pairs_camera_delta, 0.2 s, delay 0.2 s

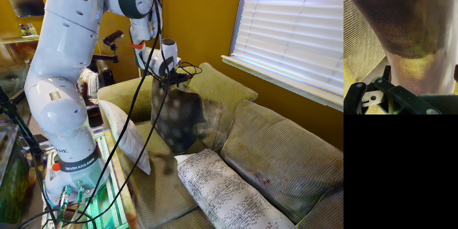R -6 -167 1077, 3 52 86, -95 28 -13, 88. Camera 919, 0 -81 -59

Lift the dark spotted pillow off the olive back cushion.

position x=-61 y=+51 z=-45 rotation rx=-7.4 ry=-7.8 rz=-12.9
